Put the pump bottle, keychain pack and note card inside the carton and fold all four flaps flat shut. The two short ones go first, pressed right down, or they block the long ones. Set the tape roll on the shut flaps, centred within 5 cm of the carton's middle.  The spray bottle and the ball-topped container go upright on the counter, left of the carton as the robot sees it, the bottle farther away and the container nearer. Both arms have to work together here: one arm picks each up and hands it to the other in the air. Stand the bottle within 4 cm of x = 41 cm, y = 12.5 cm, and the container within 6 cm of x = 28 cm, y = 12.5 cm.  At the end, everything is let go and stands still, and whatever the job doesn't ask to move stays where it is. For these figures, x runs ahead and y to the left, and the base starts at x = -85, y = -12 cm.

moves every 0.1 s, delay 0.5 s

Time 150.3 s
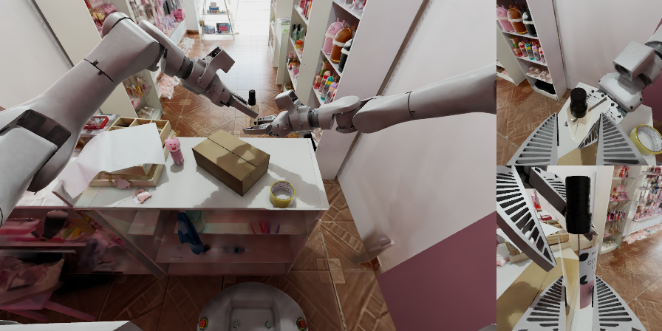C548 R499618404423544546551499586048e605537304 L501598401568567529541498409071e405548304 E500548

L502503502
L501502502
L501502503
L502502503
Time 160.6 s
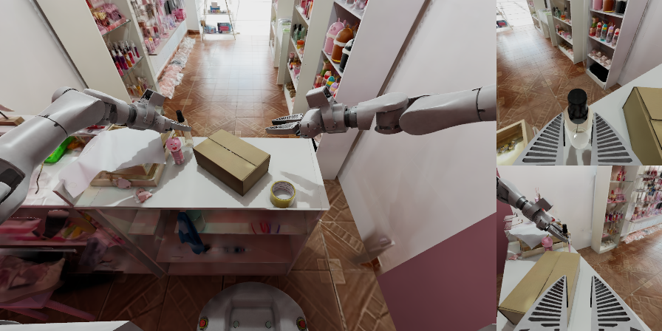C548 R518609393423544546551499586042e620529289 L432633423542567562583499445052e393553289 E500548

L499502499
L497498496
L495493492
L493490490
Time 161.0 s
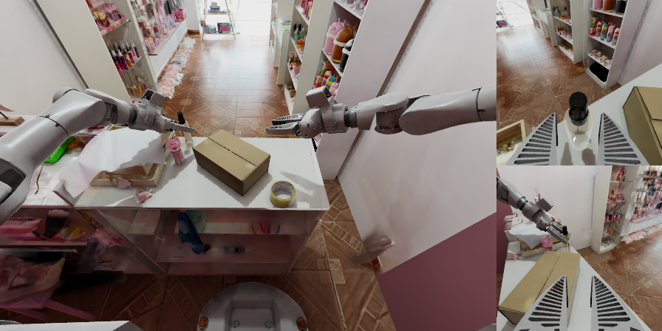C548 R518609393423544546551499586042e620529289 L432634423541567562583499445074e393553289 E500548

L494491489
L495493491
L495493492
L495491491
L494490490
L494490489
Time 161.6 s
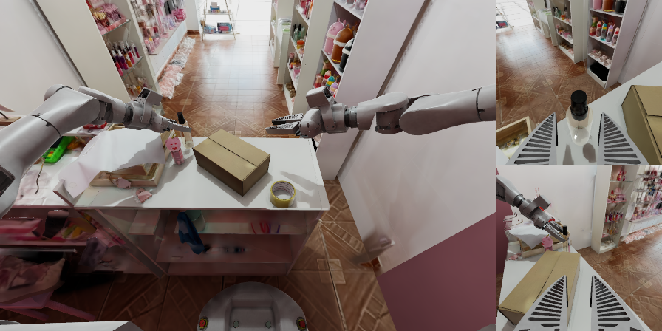C548 R518609393423544546551499586042e620529289 L430630420541567562583500445074e390552286 E500548

L496493491
L496493491
L496491490
L494490490
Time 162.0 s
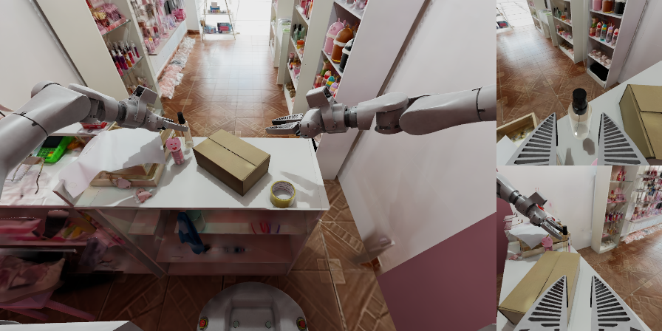C548 R518609393423544546551499586042e620529289 L428627418541567562583500445074e388551283 E500548

L496494493
L498493495
L499488495
L498485494
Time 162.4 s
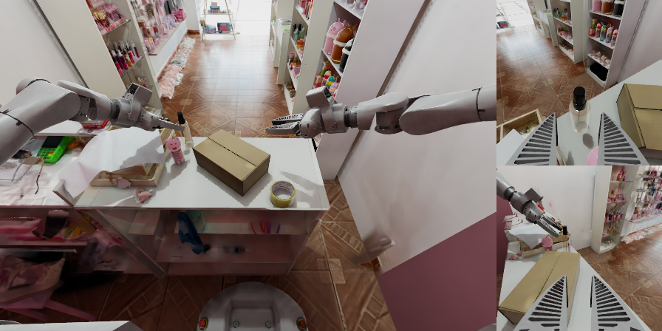C548 R518609393423544546551499586042e620529289 L425623414541567562583500445074e385548279 E500548

L498486494
L499487494
L501492495
L502497497
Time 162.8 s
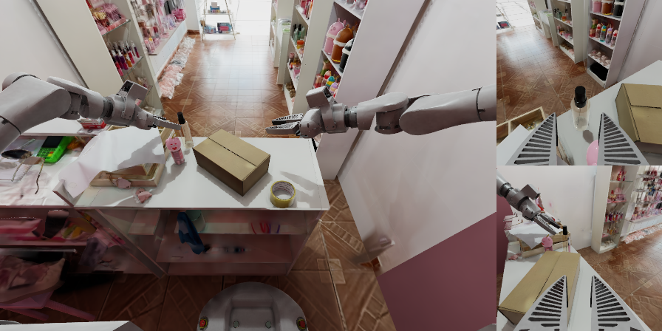C548 R518609393423544546551499586042e620529289 L424620412540567562584500445074e384546277 E500548

L502500498
L502499498
L502499498
L503500499
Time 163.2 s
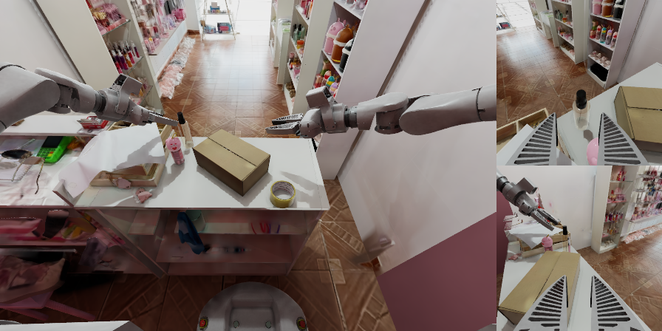C548 R518609393423544546551499586042e620529289 L422615410540567562584500445074e383544275 E500548

L502500499
hold
hold
hold
hold
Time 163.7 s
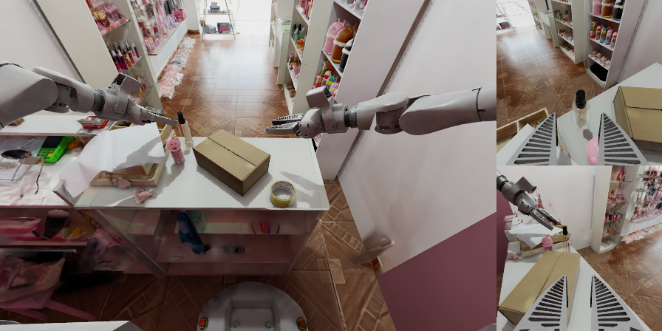C548 R518609393423544546551499586042e620529289 L422615410540567562584500445074e382544275 E500548

R499507491500495498500e499500502
R499525469499485493500e496501505
R505547443498474487500e493502509
R516561425496468484500e492503511
R526558426495470484500e492503510
R524540449496480488500e494502507
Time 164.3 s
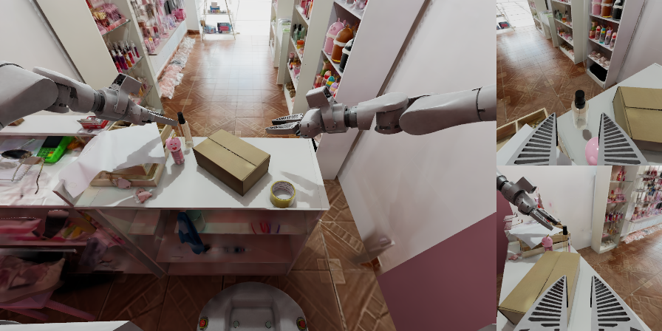C548 R518609393422544545550499587042e620529289 L423615410541567562584500445074e382544275 E500548

R511517478498491495500e497501503
R502504495
R500502498
hold
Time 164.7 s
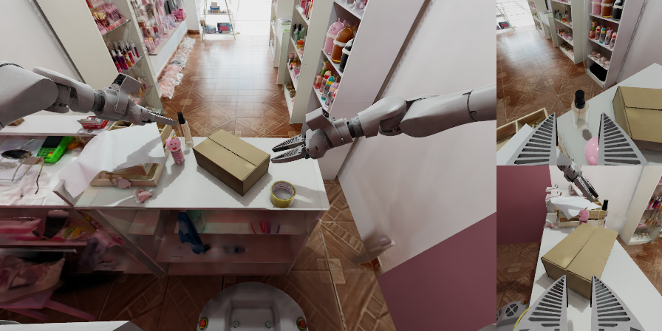C548 R522627369421559514515497599042e618530292 L423615410541567562584500445074e382544275 E500548

hold
R499507499
R499512499
R499515500
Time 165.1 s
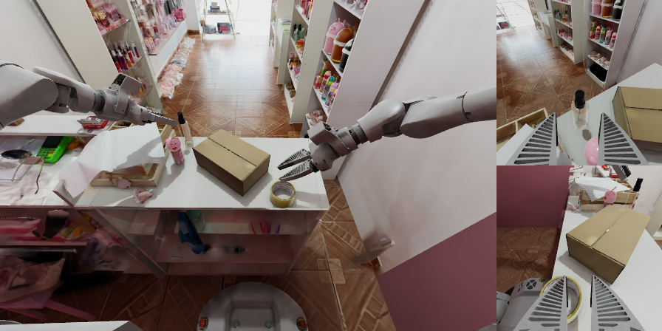C548 R526634360424565503502499600042e616530294 L423615410541567562584500445074e382544275 E500548

R499515501
R499512501
R499512501
R498514501
R498516500
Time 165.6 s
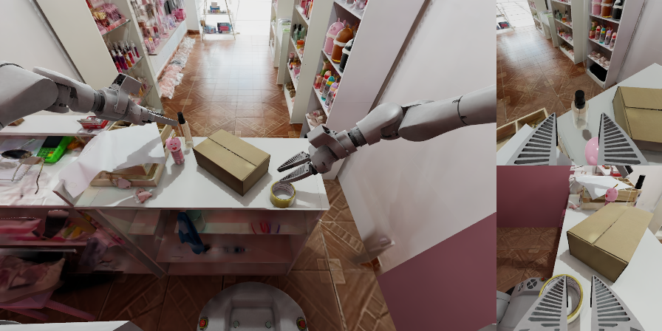C548 R526637359424565502502499600042e616532294 L423615410541567562584500445075e382544275 E500548

R499516500
R499511501
R499508501
R499506501
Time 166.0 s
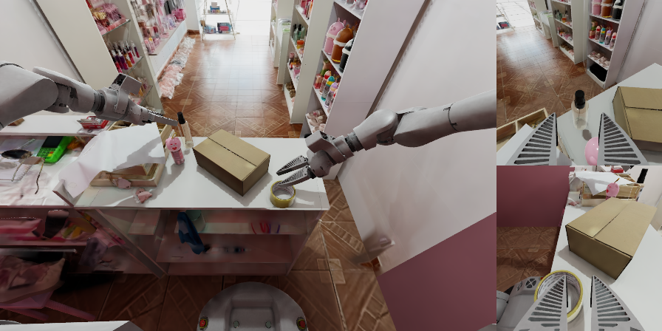C548 R526642360424565502502499600042e614535295 L423615410541567562584500445075e382544275 E500548

R499505501
R499504502
R499502502500501500491
R499501501500501500491
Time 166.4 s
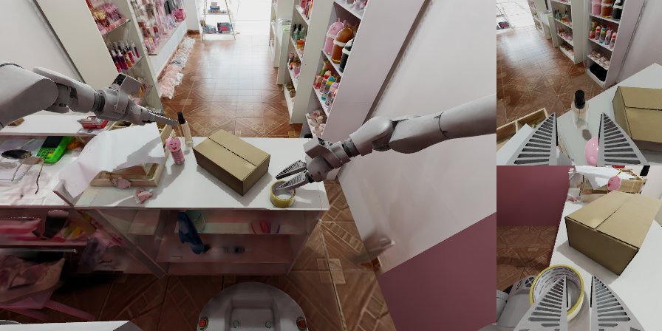C548 R526647359424565502502499600042e613539296 L423615410541567562584500445075e382544275 E500548

R499500501500500500483
R500500501500500500483
R500500501500500500483
R499499501500500500488
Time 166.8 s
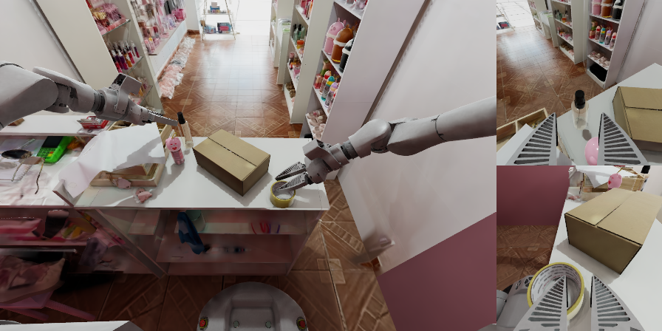C548 R526649359424565502502499600040e612540297 L423615410541567562584500445075e382544275 E500548

R499499501500500500490
R500500501500500500491
R500500501500500500495
R500500500500501500495
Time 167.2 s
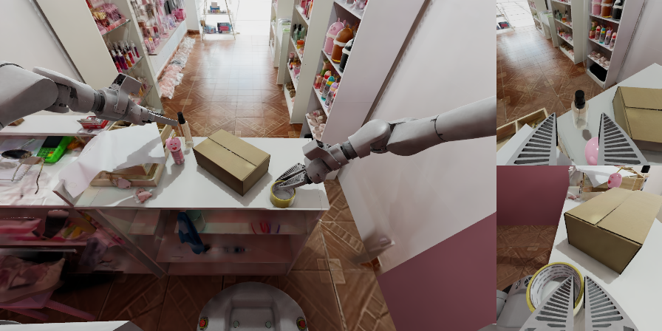C548 R525650359425566502502499600014e612541297 L423615410541567562584500445075e382544275 E500548

R500494500500501500495
R500488500
R501484502
R502484502
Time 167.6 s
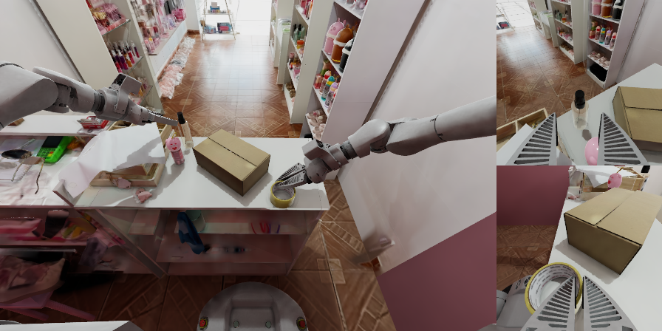C548 R525650360425566502502499600011e612540297 L423615410541567562584500445075e382544275 E500548

R502484501
R501484500
R501484500
R501489500
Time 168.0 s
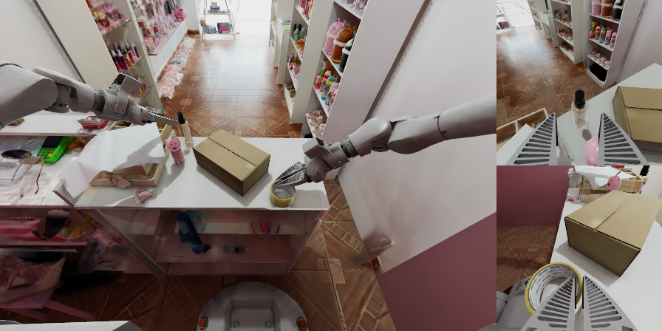C548 R525647359424565502503499600011e613538296 L423615410541567562584500445075e382544275 E500548

R502489500
R502487499
R501484500
R501483501
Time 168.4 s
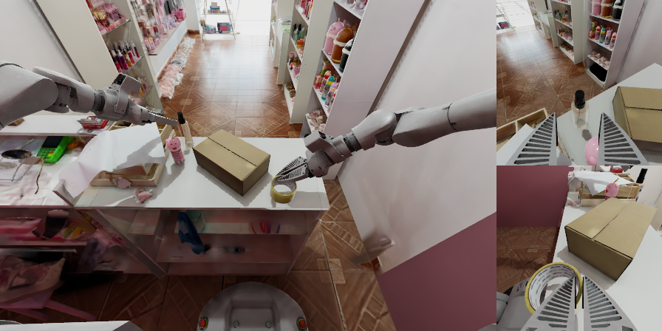C548 R525641360424565503503499600011e615534295 L423615410541567562584500445075e382544275 E500548

R501483500
R501484500
R501484500
R501489500
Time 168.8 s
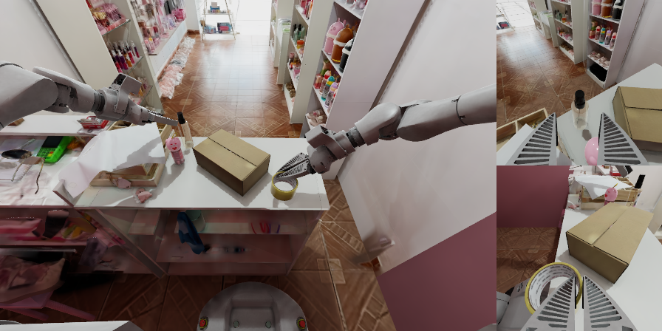C548 R525636360425566503503499600011e616531294 L423615410541567562584500445075e382544275 E500548

R501489500
R501487500
R501484500
R501484500
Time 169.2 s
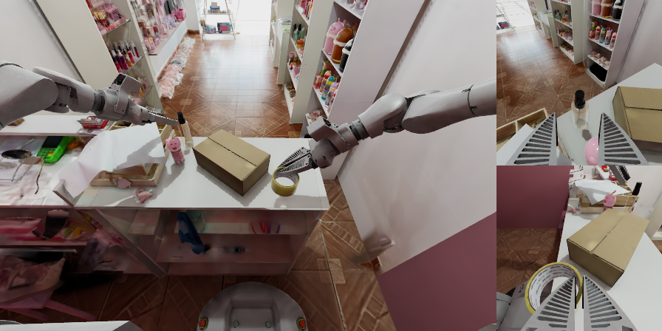C548 R525630360425566503503499600011e617527293 L423615410541567562584500445075e382544275 E500548

R501484500
R501484500
R501484500
R500488500
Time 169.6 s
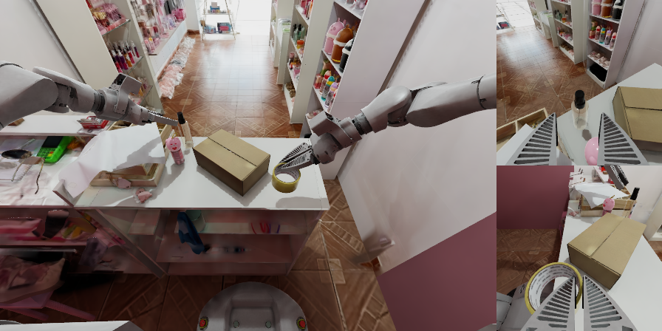C548 R525625360425566503503499600011e618525292 L423615410541567562584500445075e382544275 E500548

R500494500
hold
hold
hold
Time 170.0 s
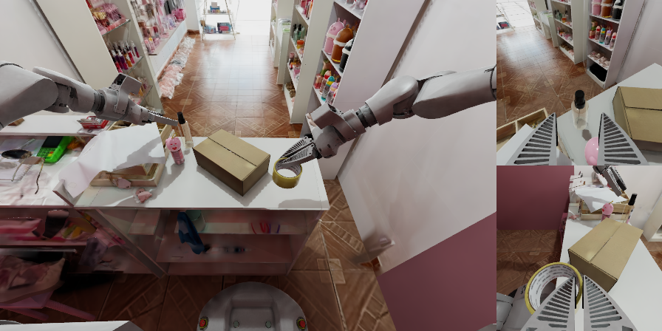C548 R525619360425566503503499600011e619522290 L423615410541567562584500445075e382544275 E500548

hold
hold
R494500512501502500490e495500507
R475499542502507498490e480500524
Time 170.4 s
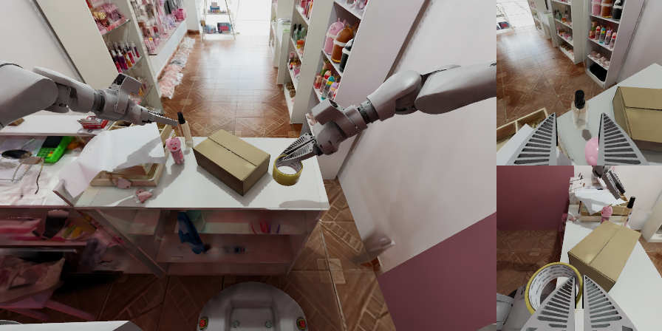C548 R525617360425566503503499600011e618520291 L423615410541567562584500445075e382544275 E500548

R446498573503512497490e460503543
R418499578502514498490e442509552
R401503560499513500490e434515549
R403506534497510501490e438517538
R432509512497506501490e456514522
R469508501e480508509
R492504500
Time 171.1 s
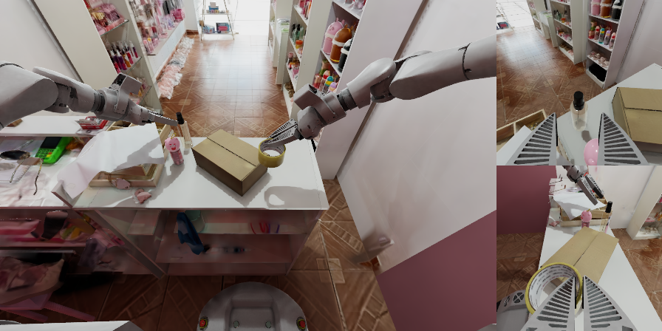C548 R511613381426566515516496599011e609520300 L423615410541567562583500445075e382544275 E500548

R498501502
R499500502
hold
R499500502
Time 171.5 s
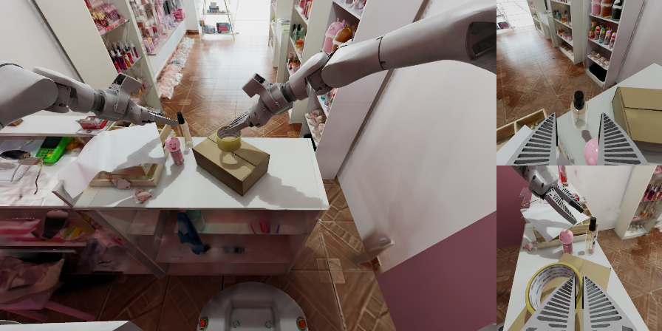C548 R480614394427565522528499596011e590525313 L423615410541567562584500445075e382544275 E500548

hold
hold
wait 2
R500506500
R500512500
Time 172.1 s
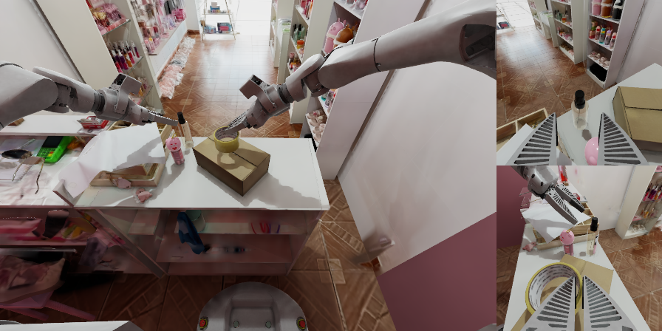C548 R479615395428565523529499596011e589526314 L423615410541567562584500445075e382544275 E500548

R499515500
R500516499
R501516499
R501513499
R501510499
R501507500
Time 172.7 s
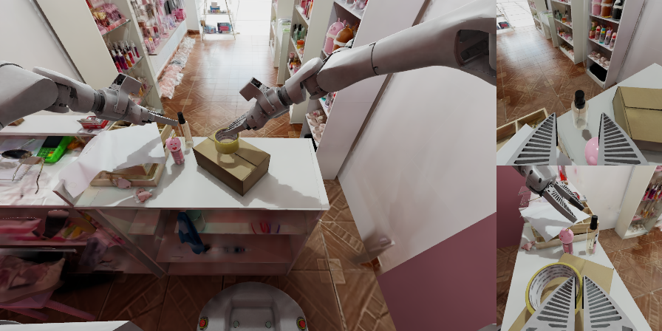C548 R479617395428565523529499596011e588527314 L423615410541567562584500445075e382544275 E500548

R502507500
R501505499500500499531
R501503499500500499531
R502502499500500500524
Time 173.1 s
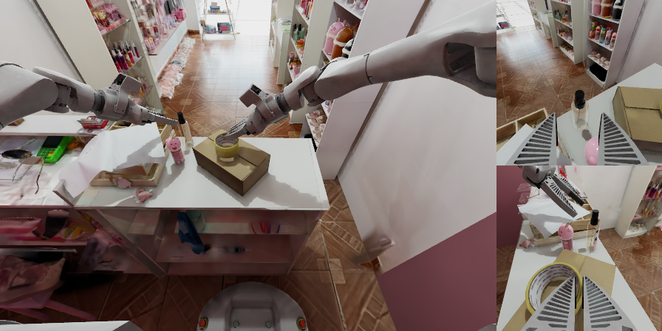C548 R478622395427565523529499596011e587531314 L423615410541567562584500445075e382544275 E500548

R502501498
R501501498
R501501499
hold
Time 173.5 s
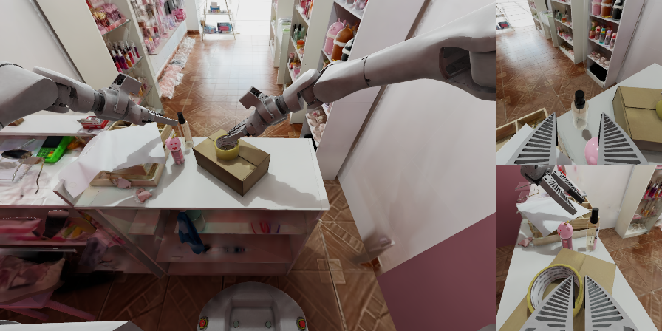C548 R478623395428565523529499596027e587532314 L423615410541567562584500445075e382544275 E500548

R500494500
R500488500
R501484501
R500483501
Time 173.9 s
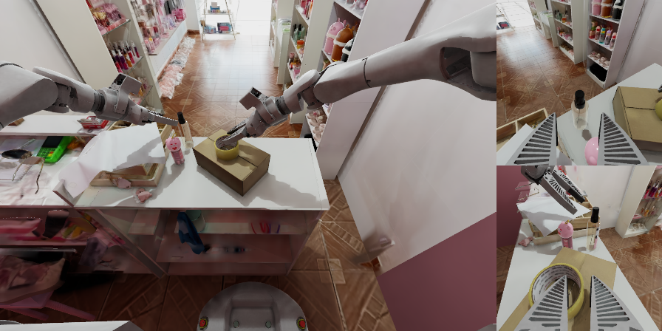C548 R478624395428565523529499596040e587531314 L423615410541567562584500445075e382544275 E500548

R499482500
R499481500
R499483500
R498483500499500500516
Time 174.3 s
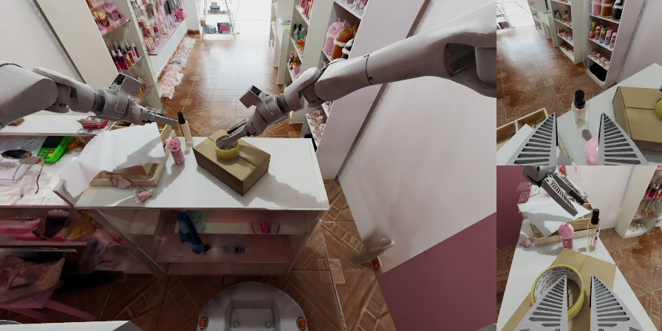C548 R479621395428565523529498596040e588530314 L423615410541567562584500445075e382544275 E500548

R498483499499500500516
R498481499500500500509
R498481499
R498481500
